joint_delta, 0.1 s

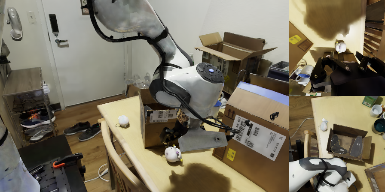R joints 4 21 -24 -127 42 140 -120, 523 -140 120, 11 28 -95, -92 40 1, 85. Camera 130 -469 594, 51 71 -48, 82 -57 3

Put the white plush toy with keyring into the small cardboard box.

R490503507507509498488501
